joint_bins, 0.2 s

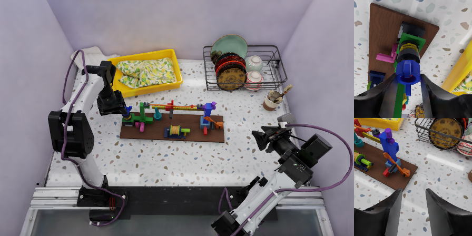R joints -50 31 43 -53 -71 -41, 194 -294 245, 88 42 -22, 44 -90 1, 35. L joints -5 105 91 -76 1 -112, 350 239 129, -1 -2 -100, 96 29 -2, 35. Camera -159 8 966, 49 -1 -87, 0 -100 1

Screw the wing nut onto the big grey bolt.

128 128 128 128 128 128 109 128 128 126 130 128 128 58
